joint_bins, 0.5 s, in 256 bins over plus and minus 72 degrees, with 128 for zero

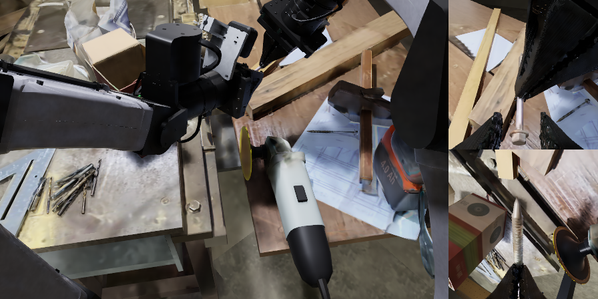R joints 20 130 132 -77 -27 54, 435 11 180, 6 50 -86, -50 -73 -46, 4. L joints -21 88 41 27 12 4, 405 35 175, 78 -53 -33, -56 -83 1, 30. Camera -83 0 567, 63 12 -77, 11 -99 -6

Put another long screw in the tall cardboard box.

128 128 128 129 128 128 0 128 128 128 128 128 128 0
